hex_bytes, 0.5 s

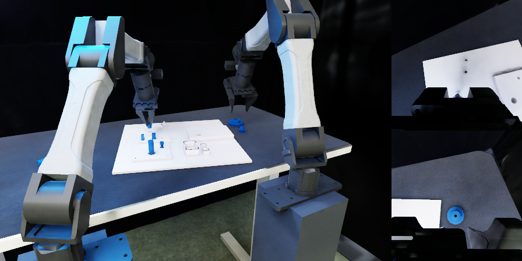R 166 273 965, -9 87 49, 99 0 17, 57. L -164 288 851, 4 86 51, 100 0 -7, 10. Camera 344, 0 35 94, 100 1 0

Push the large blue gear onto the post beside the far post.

8008008008008008003967FA804800800800800FFF
